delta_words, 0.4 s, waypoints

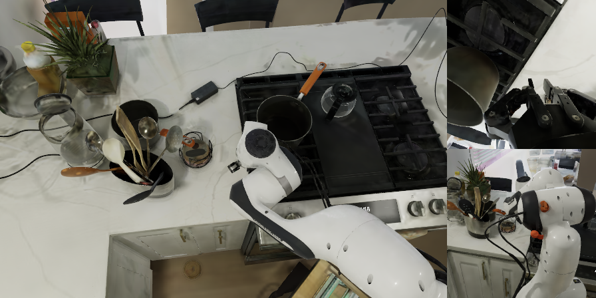R 72 906 423, -2 95 32, -82 17 -54, 27. Camera 1031, 0 89 46, 100 0 0

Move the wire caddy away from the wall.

R left 63 down 5 away 31 tipaway 24 cw 16 tipleft 12 open 1
